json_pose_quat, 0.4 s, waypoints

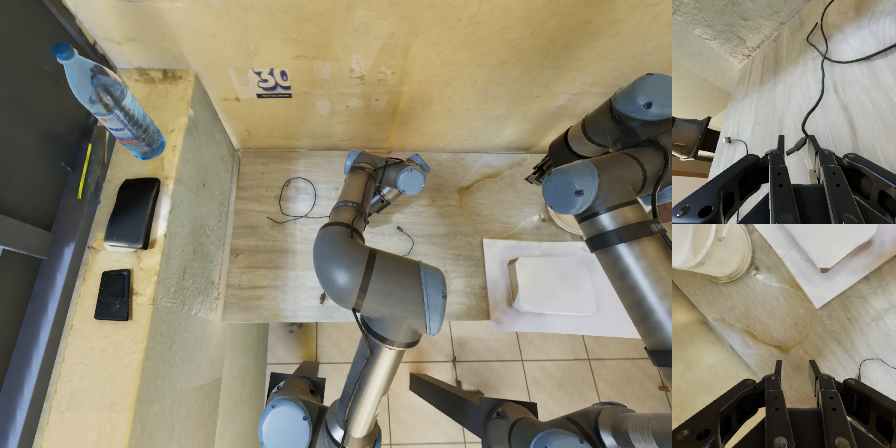R 631 -235 328, 12 -7 -99, -83 54 -14, 31. L 539 218 35, -53 66 -53, 76 9 -64, 28. Camera 203 238 991, 34 1 -94, 11 -99 3
{"right": {"position": [0.631, -0.235, 0.328], "rotation": [0.036, -0.476, 0.876, -0.061], "gripper": 0.031}, "left": {"position": [0.539, 0.218, 0.035], "rotation": [0.483, -0.673, -0.561, -0.006], "gripper": 0.028}}

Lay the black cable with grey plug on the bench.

{"right": {"position": [0.631, -0.234, 0.328], "gripper": 0.032}, "left": {"position": [0.541, 0.200, 0.061], "rotation": [0.483, -0.673, -0.559, -0.004]}}
